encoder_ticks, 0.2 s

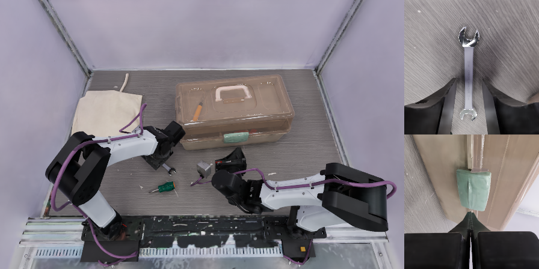R joints 69 81 24 22 60 -59, 242 -120 124, 95 9 -30, 30 3 95, 0. L joints -38 99 53 -41 -31 -87, 257 175 19, 34 37 -87, 76 -65 3, 40. Camera -112 -5 864, 49 1 -87, -1 -100 -1
2837,2973,2316,2301,2731,1381,0,1621,3170,2649,1576,1701,1054,40

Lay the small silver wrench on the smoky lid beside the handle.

2837,2972,2316,2301,2731,1381,0,1615,3186,2650,1574,1702,1054,40
